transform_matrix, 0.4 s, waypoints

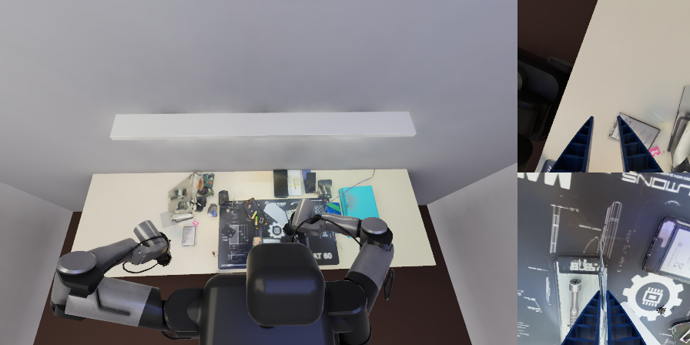R 310 -167 45, -1 -2 -100, -24 97 -1, 6. L 197 417 126, -7 15 -99, 90 44 0, 26. Camera 61 28 1272, 42 -2 -91, -1 -100 2
right matrix: -0.970 -0.243 -0.014 0.310 -0.243 0.970 -0.018 -0.167 0.018 -0.014 -1.000 0.045; gripper: 0.006
left matrix: -0.432 0.899 -0.075 0.197 0.886 0.438 0.151 0.417 0.169 -0.001 -0.986 0.126; gripper: 0.026

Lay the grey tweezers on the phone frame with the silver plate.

right matrix: -0.982 -0.188 -0.001 0.363 -0.188 0.982 -0.006 -0.173 0.003 -0.006 -1.000 0.049; gripper: 0.000
left matrix: -0.432 0.899 -0.074 0.197 0.886 0.438 0.152 0.417 0.169 -0.001 -0.986 0.126
